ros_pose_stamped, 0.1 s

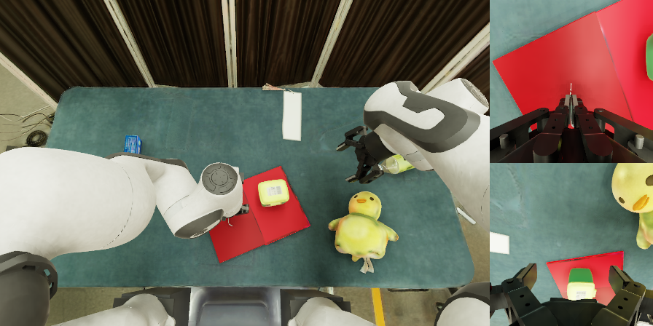R 421 -309 162, -6 39 -92, -99 -16 0, 85. L 301 20 35, -1 0 -100, -1 -100 0, 1. Camera 139 -31 851, 38 0 -93, 2 -100 0
right_pose: {position: {x: 0.4208, y: -0.3088, z: 0.1623}, orientation: {x: -0.747, y: 0.634, z: 0.150, w: 0.131}}
right_gripper: {position: 0.0850}
left_pose: {position: {x: 0.3010, y: 0.0197, z: 0.0353}, orientation: {x: -1.000, y: 0.006, z: 0.004, w: 0.000}}
left_gripper: {position: 0.0014}

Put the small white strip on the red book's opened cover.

right_pose: {position: {x: 0.4207, y: -0.3089, z: 0.1623}, orientation: {x: -0.747, y: 0.635, z: 0.150, w: 0.131}}
left_pose: {position: {x: 0.3009, y: 0.0198, z: 0.0349}, orientation: {x: -1.000, y: 0.005, z: 0.003, w: 0.001}}
left_gripper: {position: 0.0155}
